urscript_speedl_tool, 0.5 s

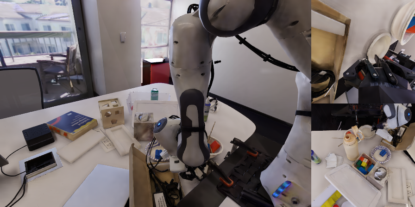R 225 615 493, 57 82 6, 73 -53 43, 30. Camera 641, 2 46 89, 100 -4 0

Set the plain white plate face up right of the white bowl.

speedl(in_tool([-0.004, 0.014, 0.009, -0.08, 0.00, 0.01]), a=5)
rq_move(167)
